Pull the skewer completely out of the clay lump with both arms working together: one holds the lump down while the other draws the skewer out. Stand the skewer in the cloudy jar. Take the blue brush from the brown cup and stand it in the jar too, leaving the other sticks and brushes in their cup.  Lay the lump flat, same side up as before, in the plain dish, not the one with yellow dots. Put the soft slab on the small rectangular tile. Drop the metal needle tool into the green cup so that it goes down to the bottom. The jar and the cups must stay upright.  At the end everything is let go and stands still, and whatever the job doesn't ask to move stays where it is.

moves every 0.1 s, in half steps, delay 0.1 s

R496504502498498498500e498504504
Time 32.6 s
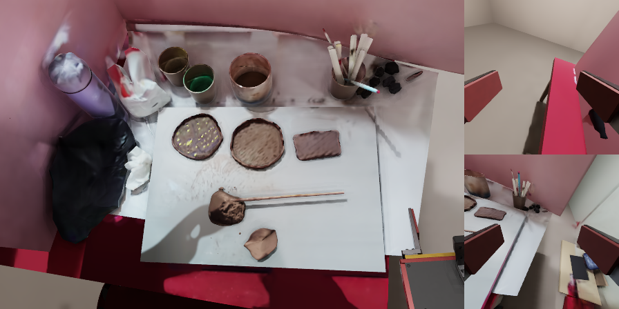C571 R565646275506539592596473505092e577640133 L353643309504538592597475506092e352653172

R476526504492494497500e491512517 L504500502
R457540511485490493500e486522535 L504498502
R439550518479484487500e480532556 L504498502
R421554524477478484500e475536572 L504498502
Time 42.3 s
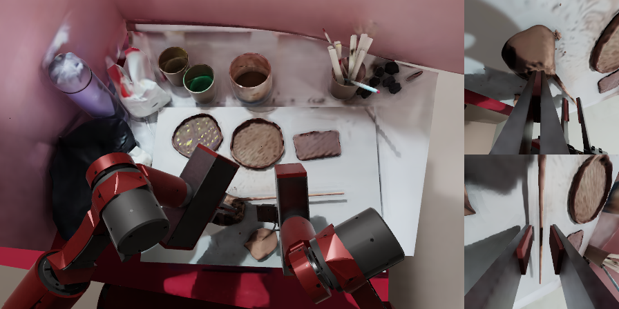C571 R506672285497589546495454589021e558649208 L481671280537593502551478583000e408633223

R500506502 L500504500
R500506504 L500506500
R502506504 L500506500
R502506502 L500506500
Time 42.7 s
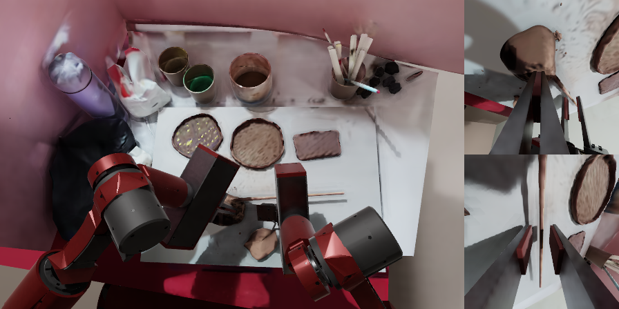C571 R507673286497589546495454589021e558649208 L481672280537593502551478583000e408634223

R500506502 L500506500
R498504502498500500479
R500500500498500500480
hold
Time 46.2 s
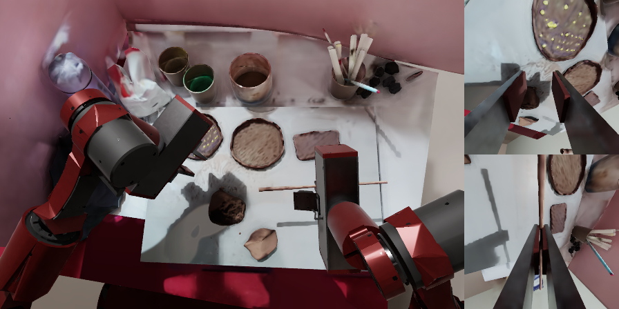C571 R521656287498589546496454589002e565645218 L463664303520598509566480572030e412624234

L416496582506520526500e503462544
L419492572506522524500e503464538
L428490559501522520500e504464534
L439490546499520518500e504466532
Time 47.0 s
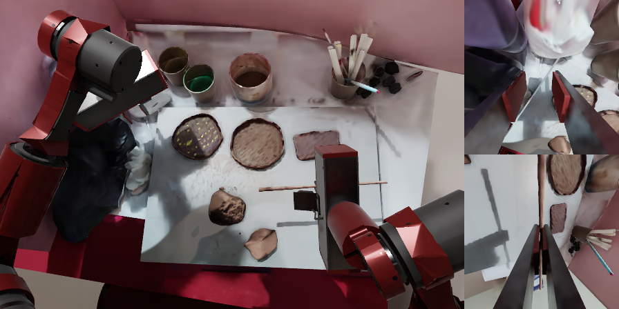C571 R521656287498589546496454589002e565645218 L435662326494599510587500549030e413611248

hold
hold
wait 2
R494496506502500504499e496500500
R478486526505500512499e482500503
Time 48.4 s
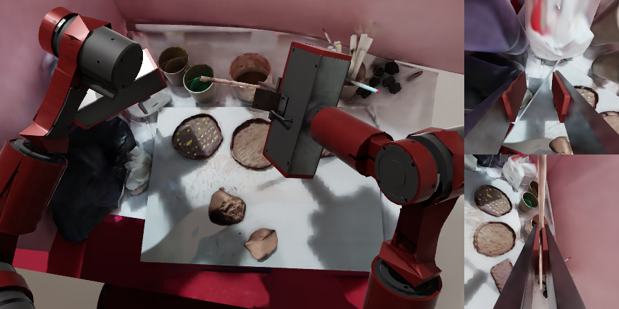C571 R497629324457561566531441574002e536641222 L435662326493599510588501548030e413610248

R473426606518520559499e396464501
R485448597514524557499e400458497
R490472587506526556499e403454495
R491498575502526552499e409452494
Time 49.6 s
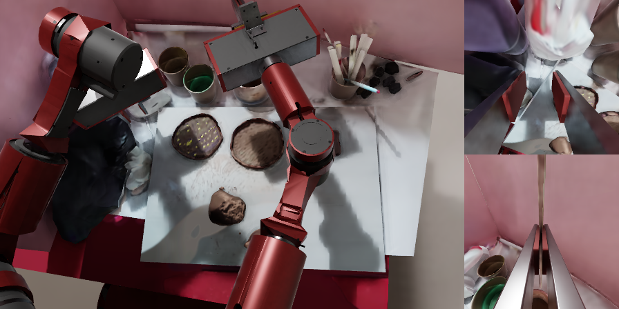C571 R486630362465519592594499535002e489617218 L435662326493599510588501548030e413610248

hold
hold
hold
hold
R500512498 L498508502500502498489
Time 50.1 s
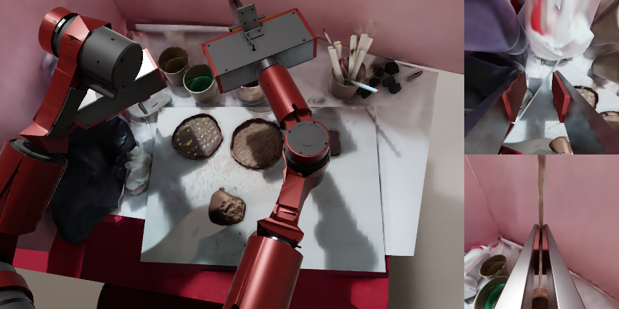C571 R486631361466519592594500535002e488617218 L435662326493599510588501548030e413610248

R502524496 L498518502500502498489
R504528496 L500522502
R504528496 L498524502
R502526496 L498522500500502500500
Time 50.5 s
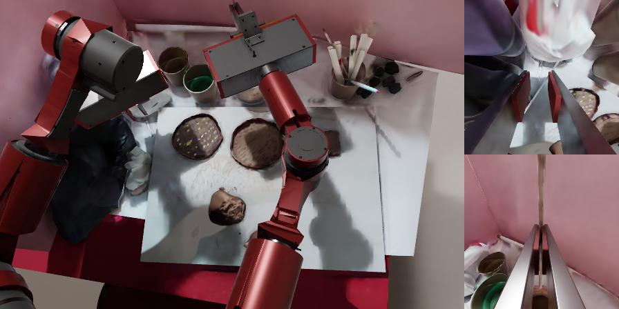C571 R486635361465518592594500535002e489618217 L435665327494599511588500547021e412611248

R504524496 L498520500
R504526496 L498520502
R504528496 L498522502
R502526496 L500522502500502500500
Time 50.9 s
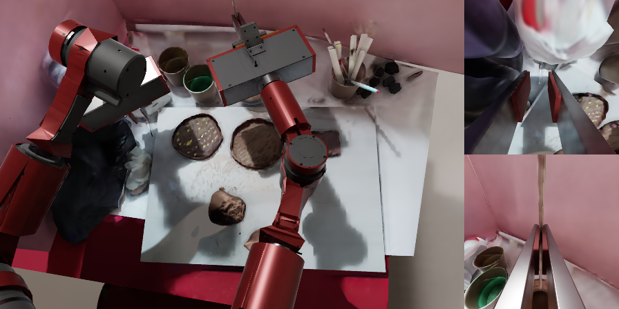C571 R486640360465518592594500535002e491620216 L434669328494599511589500546021e411613248

R504524496 L500520502
R504522496 L498518502
R502522496 L498518500
R502518496 L498514500500502500500
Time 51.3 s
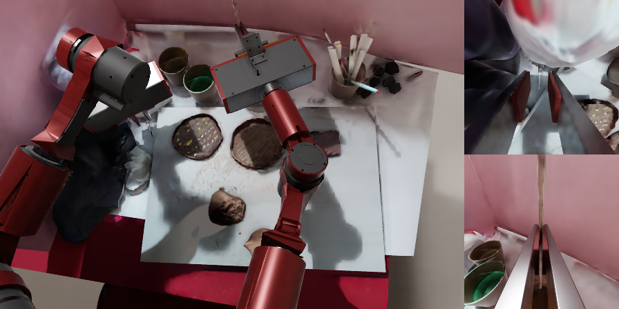C571 R487645359466518592594500535002e492622215 L434674328495599511589500546021e410614248

R502516498 L498512500
R502514498 L498512502
R502514498 L500512502
R502512498 L500510500
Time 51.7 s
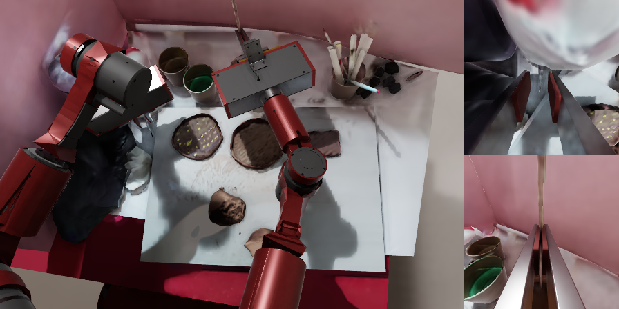C571 R487649358465518592594500535002e493623215 L434677328495599511589500545021e409614248

R502510498 L500508500
R502510498 L500508502
R502510498 L498508502500502500500
R502508498 L498506500
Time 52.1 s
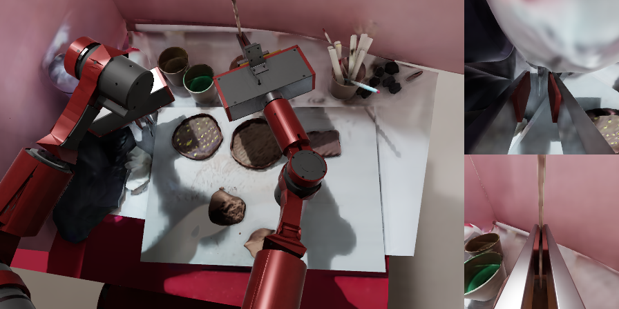C571 R487651358465518592594500535002e494624214 L434678328495599511590500544021e409615248

R502508500 L500506500
R500506500 L500506500
R500506498 L500506500
R502508498 L500506500
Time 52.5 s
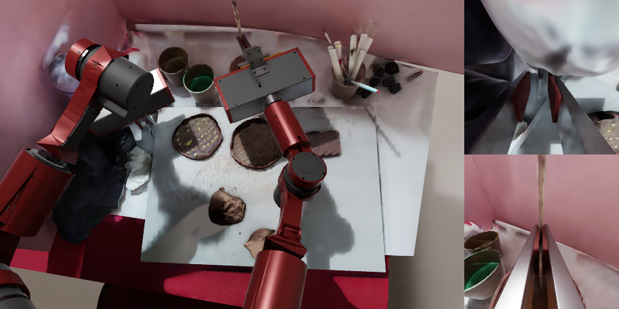C571 R487653358466518592594500535002e494625214 L434680328495599511590500544021e408615248

R502508500 L500506500
R502506500 L498504500
R502506498 L498506500
R502506498 L500506500
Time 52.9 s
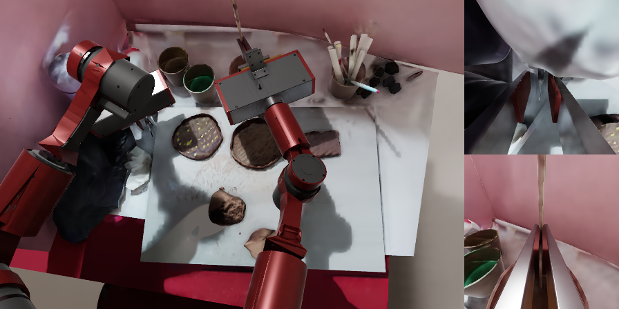C571 R487654357465518592594500535002e495625214 L434681328495599511590500544021e408615248

R500506500 L500506500
R500508500 L500506502
R502506500
R502502500
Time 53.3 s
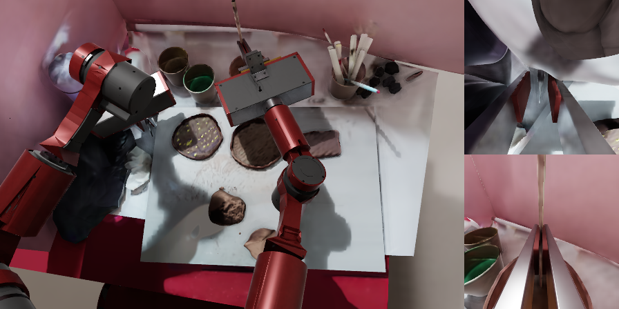C571 R487655357465518592594499535002e495625214 L434682328495599511590500544021e408615248

hold
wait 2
L500502498500502500500
L500504498
R500500498498500500521 L500502500500502500480
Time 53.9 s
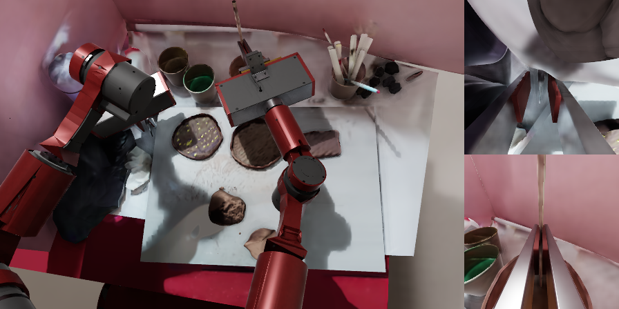C571 R487655357465518592594499535002e495625214 L434682328495599511590500543021e408615248

R500498498498502500521 L500502500498502500480
R505480486498500500505 L505480490500500500495
R510462471 L509458481
R512456467 L507438481498500500495
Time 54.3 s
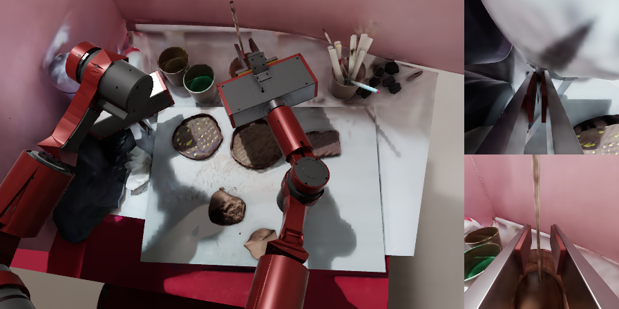C571 R489653355466520592594500535022e494625212 L434680327495599510590500544006e409615248

R512452465 L505416488
R511452463 L505410490
R511452463 L507410489
R506474477 L506450494
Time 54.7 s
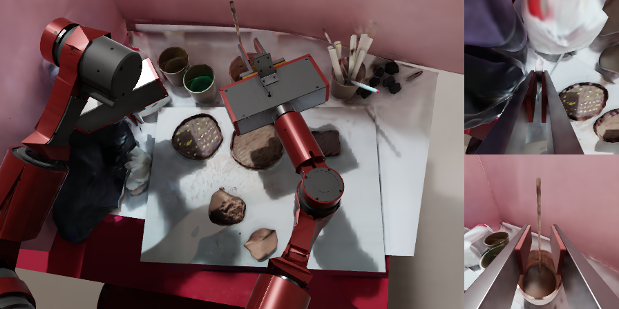C571 R491643348465520592594500535022e488623207 L435663324495599509590501544006e413612247

R502496494 L502488500
hold
hold
hold
hold
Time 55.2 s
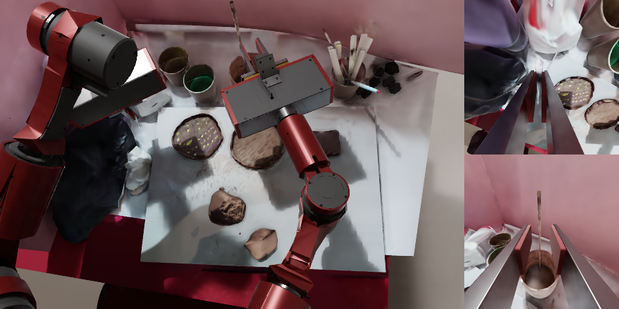C571 R492640346466520592594499535022e487622205 L436658324495599510590500543006e414610247

hold
hold
R508496499e502502500
R530492494498498496500e512512503
R559488484495496492500e529522508
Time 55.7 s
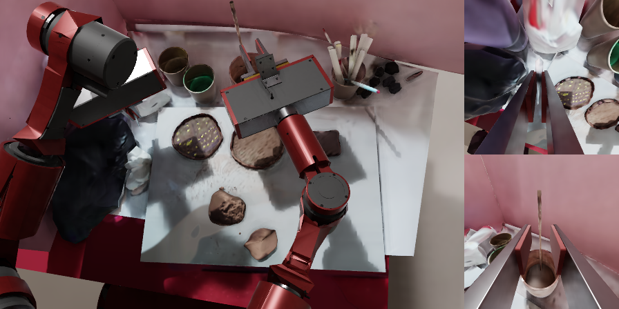C571 R493640345465520591593500536022e488623206 L436658324495599510590500543006e414610247

R584488472489494489500e541530513
R601492459481496485500e551536516
R617498448475502486500e557538516
R626504435469510486500e561536516
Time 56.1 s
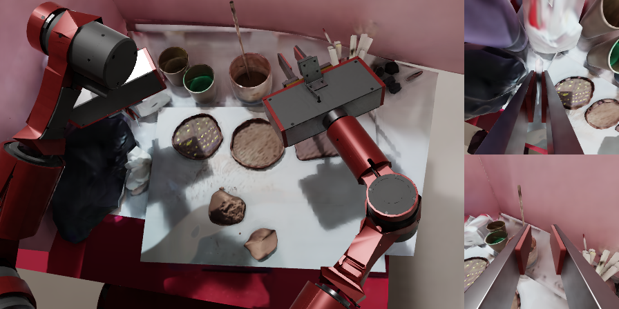C571 R511638338464534587592497539022e496629208 L436658324495599510590500543006e414610247

R629506425465518486500e561534514
R621504421467522490500e559530512
R605502426472524494500e553524510
R582500440478522496500e541518509
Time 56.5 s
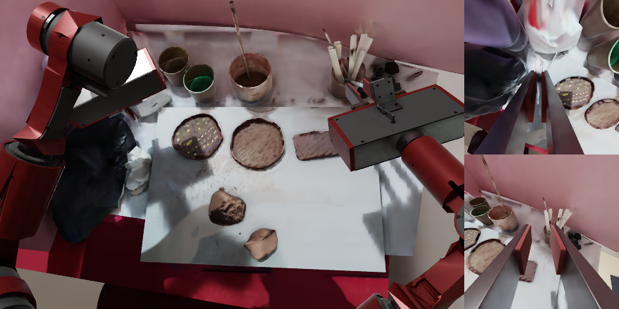C571 R537639321479557580597499526022e508636211 L436658324495599510590500543006e414610247

R548498465488512497500e524510506
R517500487e508504501
hold
hold
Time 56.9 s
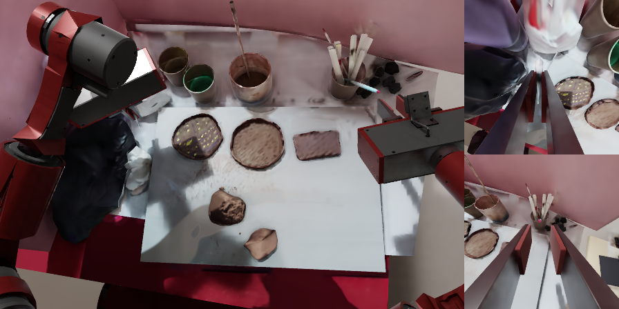C571 R546638315486563577598499518022e513638212 L436658324495599510590500543006e414610247

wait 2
L498502504504500504496e500502498
L499502516511498511496e496506500
L500502532519496519496e492506505
L499500546530496524495e490510503
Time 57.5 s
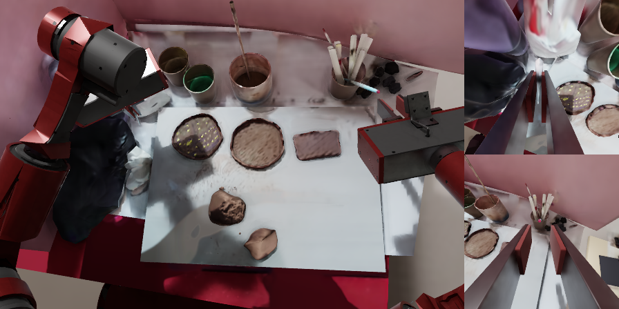C571 R546638315486563577598499518022e513638212 L436658326489598516589503545006e414611247

L504498554540496529496e488514503
L516494559546500531496e486514503
L528490560552506528496e486514503
L542486555558512526496e486518499
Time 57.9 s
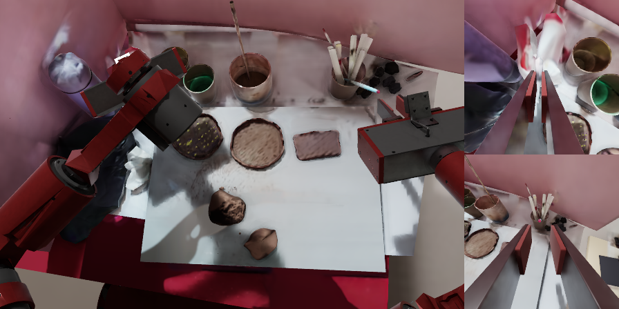C571 R546638315486563576598499518022e513638212 L438657339469584545587506548006e411613248

L555488542558518522496e486518499
L566492529553524518496e488516499
L573496517547528515496e492514497
L573500505539528509496e494512494
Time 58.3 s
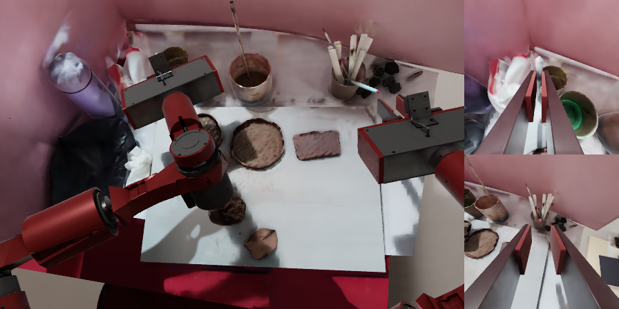C571 R546638315486563576598499518022e513638212 L451654348468552579593501537006e408617248

L564504498531526508496e494510496
L552506492523522506496e496508496
L530506494512512503496e498504498
L510504497e500500500
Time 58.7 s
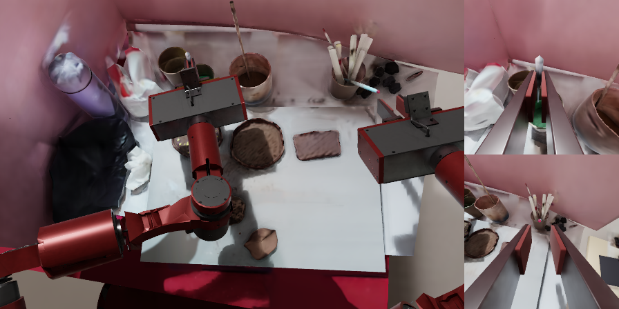C571 R546638315486563576598499518022e513638212 L463655347480532593598500521006e407619247

hold
hold
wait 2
R497506508 L502502500
R495514518 L500506500
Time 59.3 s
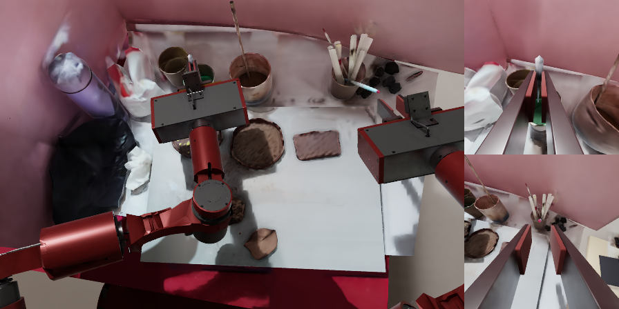C571 R546638315486563576598499518022e513638212 L464656347481531593598500520006e407619247

R495518520500502500500 L500508500
R493518521 L502508500e508512477
R493518521 L502508500e510514473
R495518520 L504512496
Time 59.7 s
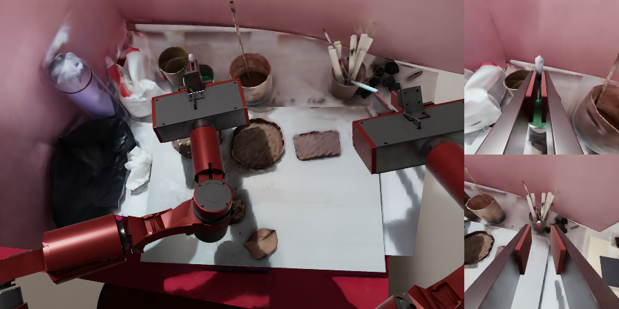C571 R546642319487563577598499517022e513637212 L464656347481530594598501520006e408620245

R495516518500502500500 L502508498
R495514518 L502506500
R493516519 L502508500500502498496e507508481
R493518521502500502500 L502508500e509510479
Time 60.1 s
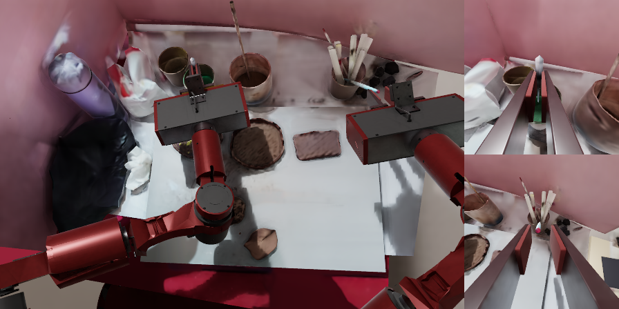C571 R545646323488563577599499517022e512637212 L464658347481530594598500519006e410620243

R495518520 L502512498
R495518520 L504510498
R495516520500502500500 L502508500
R495514518 L502506500
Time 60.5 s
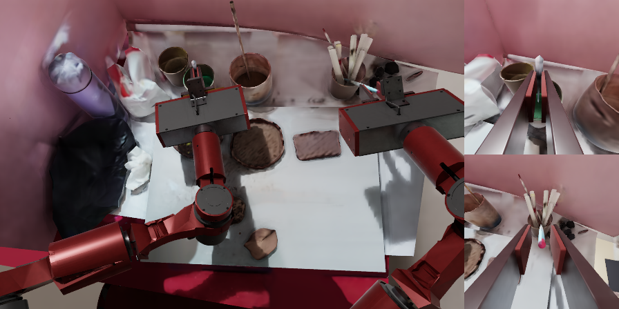C571 R543650328487562577599500516022e512637212 L464661347482531593598500519006e411621241

R497508510500500500478 L502504500500500500518
R500502502500500500478 L502502500500500500518
hold
hold
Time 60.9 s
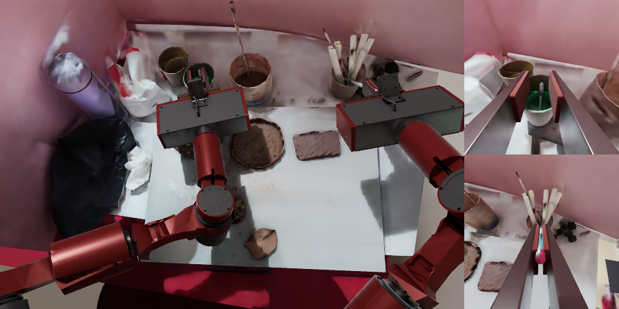C571 R543651330488562577599500516003e512637213 L465662346482531593598500519023e411621241

hold
hold
R504462474 L504462478
R508424445 L509424457
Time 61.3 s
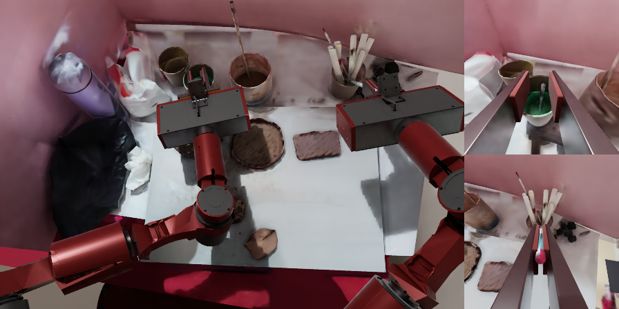C571 R543650329488563577599500516003e512637213 L465660346482531593598500519023e411622239

R508426449 L478432441489496487500e487558425
R507440457 L447448432480492475500e484564409
R507442459 L439456428478490471500
R507442459 L443454428476492474500
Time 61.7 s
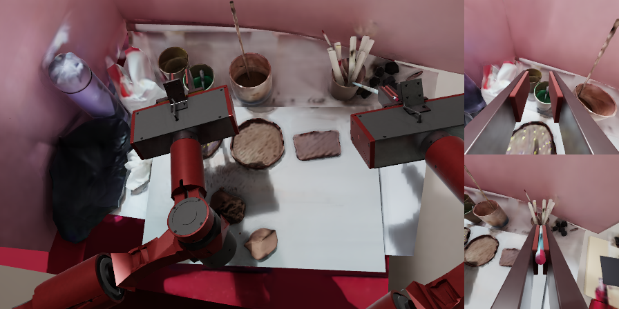C571 R544635318487563577599500516003e511636215 L459644334483541590597490522023e408632226

R507442461 L443450428478494473500
R507442461 L445450430478492473500
R483446479 L447454434478492475500e534492445
R458448499 L452454437480494475500e539486453
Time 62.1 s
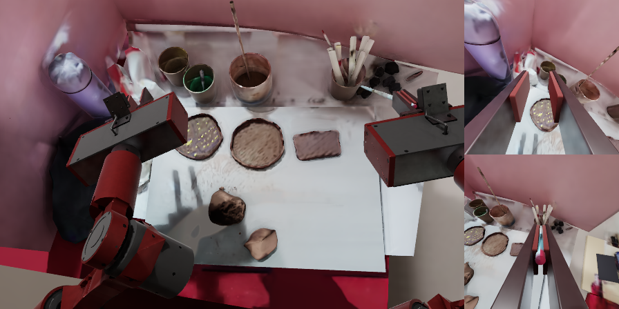C571 R545623310488562577599500516003e511633220 L446633319488558580592477531023e410635214

R450448503 L454456439482492475500
R450450503 L454454441482492477500
R450450503 L454454439480494477500
R450450505 L456452439482494475500
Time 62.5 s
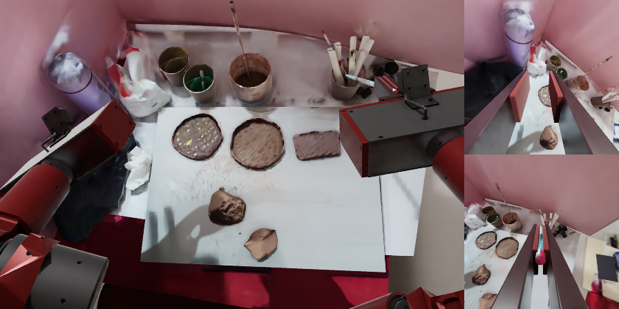C571 R535612311488563577599500516003e507628224 L435623305495571571585466540023e418631208

R472470504 L476472468491496487500
R492492501 L496494494e501498510
Le495502508
hold
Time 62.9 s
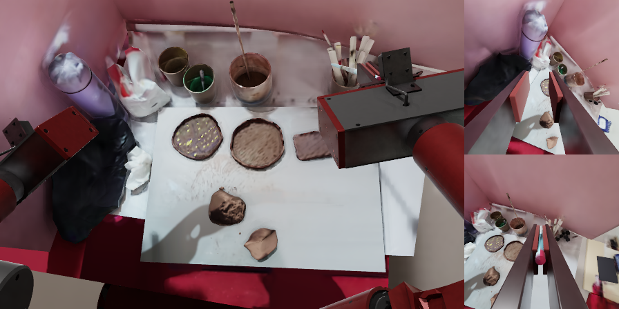C571 R529606311487562577599500517003e503624226 L430618299500575566581461544023e422627208

hold
hold
R498504506498500500498e498496502
R496512522492500503498e493486513
R489522541484500503498e488470527
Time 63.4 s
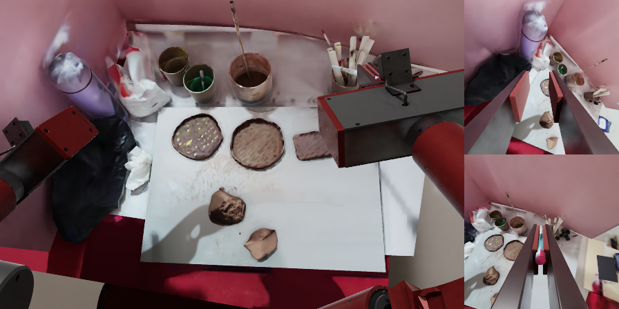C571 R529607312487564576599500516003e503623227 L430618299500575566581461544023e422627208

R478530556478498504498e485456537
R464532563474496502498e481446541
R450532564472492500498e479436544
R436526559472488496498e477430542
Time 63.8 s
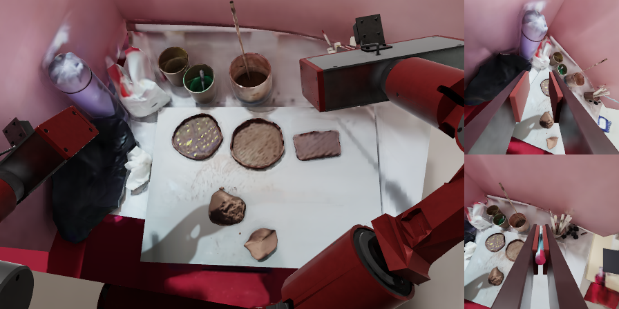C571 R524615324485576563598505518003e500614235 L431618299500575566581461544023e422627208

R427518551473486492498e477428538
R425510539475482490498e478428534
R428504529479480487498e480434527
R435498521485482487498e483444519
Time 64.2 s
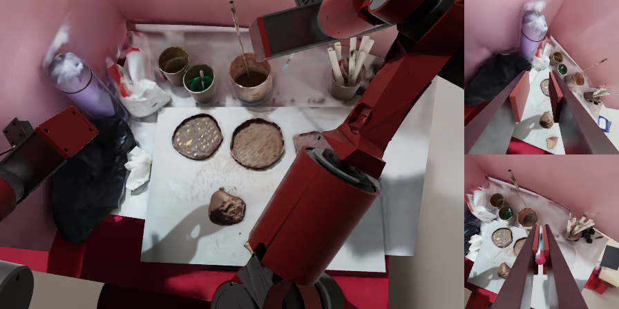C571 R508619334484588544596504528003e495599243 L431618299500575566581461544023e422627208

R451494513489486491498e487460511
R472494508496492494498e492476507
R490496503e496492500
hold
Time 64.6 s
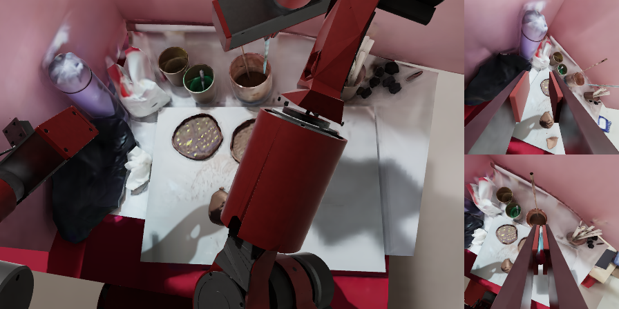C571 R499618337486592537593500536003e493591245 L431618299500575566581461544023e422627208

hold
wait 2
R498512502
R498524502
R498528502
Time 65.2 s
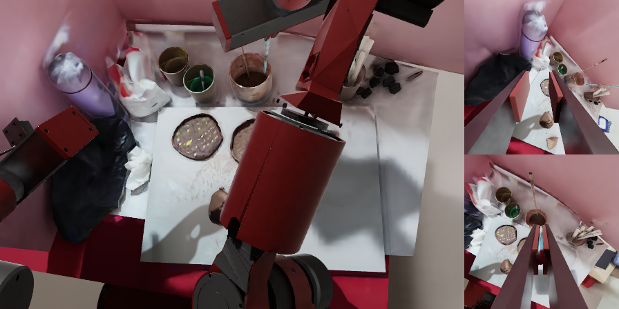C571 R500620337486592538593499536003e492592245 L431618299500575566581461544023e422627208

R496528504
R496528504e516524501
R498524502e518526503
R502526504
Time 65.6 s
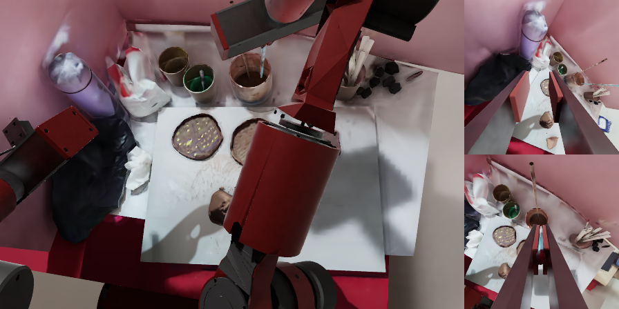C571 R498625338486591538593500536003e493595244 L431618299500575566581461544023e422627208

R500528504
R498528504
R496526504
R498526504
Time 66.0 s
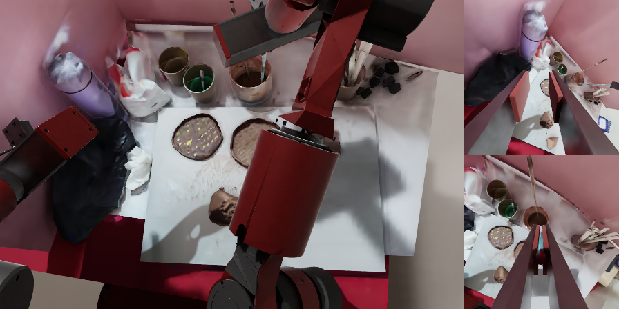C571 R498631339486592538593500536003e495598243 L431618299500575566581461544023e422627208

R498524502498502500498e514516501
R498526502e514518501
R500528504
R498528504
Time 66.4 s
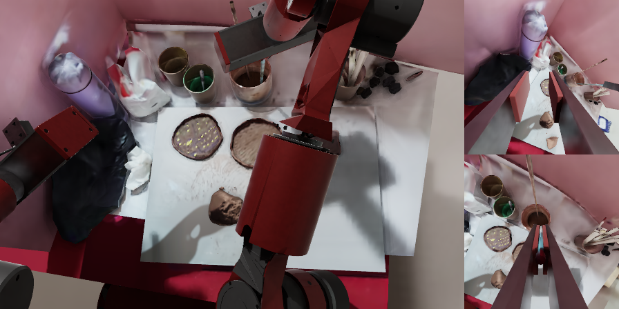C571 R498637340486592537594500535003e496601242 L431618299500575566581461544023e422627208

R498528504
R498528504
R498524504
R500512502500500500520
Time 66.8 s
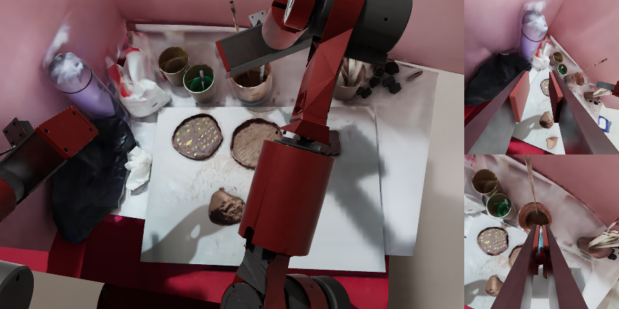C571 R497642341486592537593500536003e497603242 L431618299500575566581461544023e422627208

R500502500500500500520
R500500500500500500505
hold
hold
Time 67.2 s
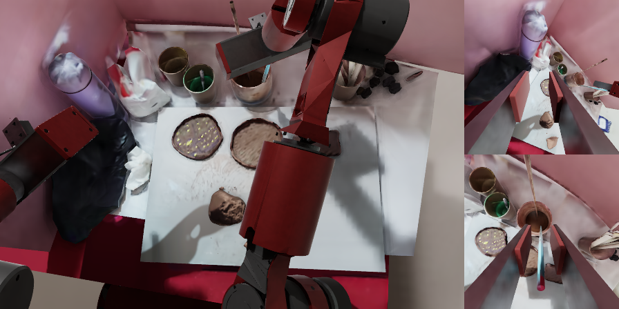C571 R497643341486592537593500535022e497604242 L431618299500575566581461544023e422627208

hold
R502472496
R501446492
R503434490500500500540
R503430490500500500540e505482518
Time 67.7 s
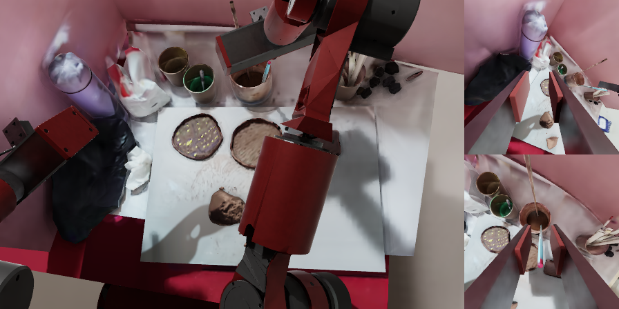C571 R498637339486592536594501535035e497602243 L431618299500575566581461544023e422627208

R503428492500500500535e507482520
R505428492500500500519
R504458496
R500490500
